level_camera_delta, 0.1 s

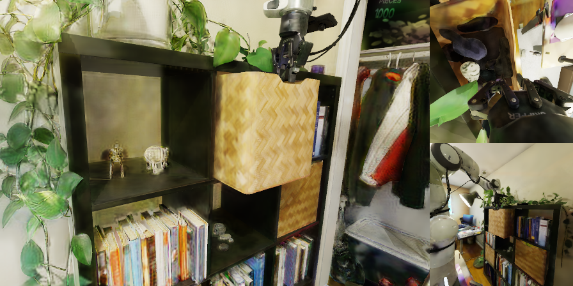R 206 -63 689, -4 100 2, 44 4 -90, 40. Camera 257, 1 19 98, 100 -3 0

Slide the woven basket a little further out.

R481493511501527505500
